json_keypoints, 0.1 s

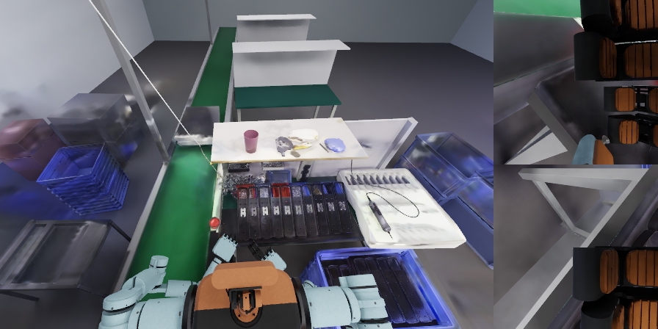R 292 -109 3, 45 2 -89, -86 -26 -44, 144, tips -79 -43 124, -125 -204 92, -100 -217 87, -14 -82 62, 5 -92 53. L 391 84 12, 41 26 -88, 91 -24 35, 11, tips -72 86 97, -69 106 103, -45 113 101, -12 83 62, 8 92 53. Camera -84 0 1219, 68 -4 -73, -6 -100 0
{"right": {"points": [238.6, -112.0, 110.2, 363.1, -88.3, 38.7, 221.2, -130.5, -33.0], "thumb": [-78.8, -42.6, 123.7], "index": [-125.4, -203.8, 91.8], "middle": [-100.3, -216.8, 86.7], "ring": [-14.1, -81.5, 61.7], "little": [5.5, -91.9, 52.8]}, "left": {"points": [342.3, 53.0, 116.9, 404.9, 80.5, 17.1, 377.2, 87.8, 6.4], "thumb": [-72.0, 85.9, 96.5], "index": [-68.9, 106.5, 103.4], "middle": [-44.7, 112.6, 100.8], "ring": [-12.1, 82.9, 62.3], "little": [8.3, 91.6, 52.6]}}

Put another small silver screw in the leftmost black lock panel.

{"right": {"points": [238.6, -112.1, 110.2, 363.2, -88.4, 38.7, 221.1, -130.8, -33.1], "thumb": [-78.6, -42.7, 123.7], "index": [-125.6, -204.0, 91.6], "middle": [-100.2, -216.6, 86.9], "little": [5.5, -91.9, 52.7]}, "left": {"points": [347.8, 52.3, 120.1, 410.8, 80.4, 20.6, 382.2, 87.7, 9.6], "thumb": [-72.2, 85.9, 96.5], "index": [-69.0, 106.9, 103.7], "ring": [-12.1, 82.8, 61.9], "little": [8.3, 91.3, 51.9]}}
